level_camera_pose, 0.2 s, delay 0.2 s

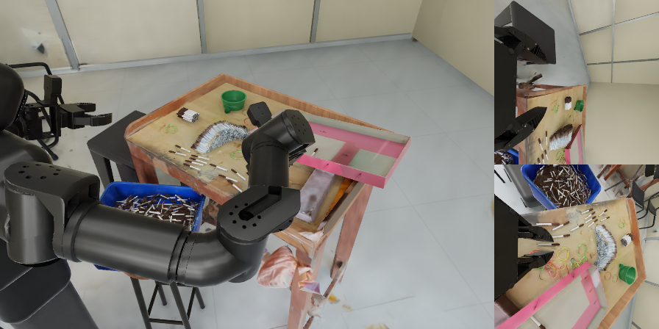R 27 649 759, -29 82 50, 86 -1 51, 22. L -458 596 985, 61 31 73, 77 -3 -64, 94. Camera 695, 0 64 77, 100 0 0
R507662440471582550586499551022 L386649496561531573577497436094

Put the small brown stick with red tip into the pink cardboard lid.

R505664439470582548584500554022
